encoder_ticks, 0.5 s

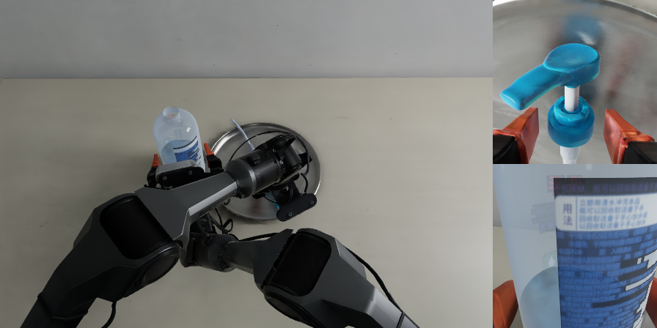R joints 58 148 -92 55 -57 -31, 437 131 74, 96 26 -11, 26 -96 2, 99. L joints -48 142 -113 18 54 96, 404 -56 30, 37 0 -93, -43 89 -17, 54. Camera -1 -12 727, 54 1 -84, 2 -100 0
2712,3735,1000,2674,1395,1694,99,1500,3661,766,2255,2662,3138,54

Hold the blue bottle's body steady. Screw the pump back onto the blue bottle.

2712,3735,1000,2674,1395,1693,50,1499,3665,765,2258,2659,3135,0
